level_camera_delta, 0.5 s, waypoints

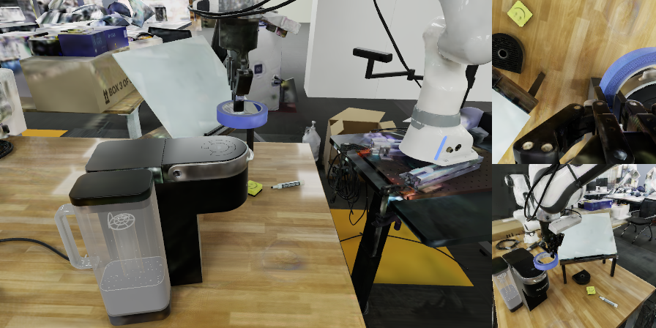R -16 224 651, -2 100 0, 25 1 -97, 14. Camera 590, 0 49 87, 100 -1 0

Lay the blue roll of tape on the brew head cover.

R447518451498498497486
